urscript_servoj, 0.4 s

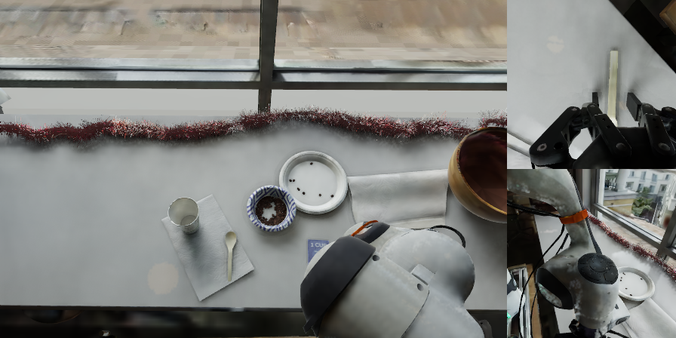R joints -17 7 -28 -158 13 164 -96, 253 -289 13, -1 0 -100, -63 77 0, 45. Camera 82 81 1039, 46 -1 -89, -2 -100 0
servoj([-0.2999, 0.1156, -0.4953, -2.7578, 0.2268, 2.8674, -1.6784])
rq_move(125)

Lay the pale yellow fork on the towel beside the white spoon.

servoj([-0.2992, 0.1002, -0.4982, -2.7656, 0.2202, 2.8643, -1.6748])
rq_move(127)
